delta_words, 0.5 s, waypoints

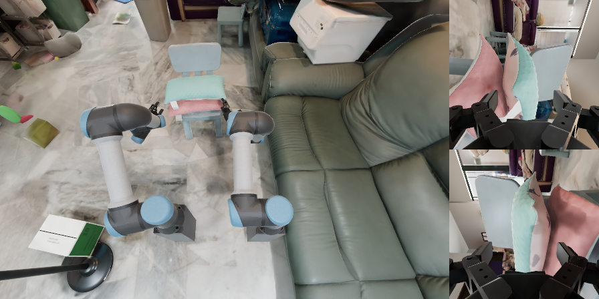R -21 1057 961, -42 -3 91, 0 100 3, 85. L -457 1072 947, 39 -6 92, -3 -100 -5, 74. Camera 1494, 0 87 49, 100 0 0

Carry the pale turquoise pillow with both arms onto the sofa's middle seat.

R left 2 down 13 away 29 L right 14 down 17 away 26 tipaway 0 close 1
